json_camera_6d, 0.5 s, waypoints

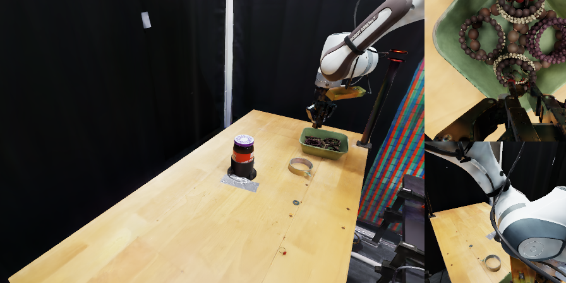R 443 -70 914, 2 86 52, -96 16 -24, 20. Camera 484, -1 -87 -50
{"arm": {"position": [0.443, -0.070, 0.914], "rotation": [0.286, 0.490, -0.824, -0.958, 0.163, -0.236], "gripper": 0.020}}

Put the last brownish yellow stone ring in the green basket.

{"arm": {"position": [0.439, -0.050, 0.936], "rotation": [0.296, 0.473, -0.830, -0.955, 0.153, -0.253], "gripper": 0.000}}
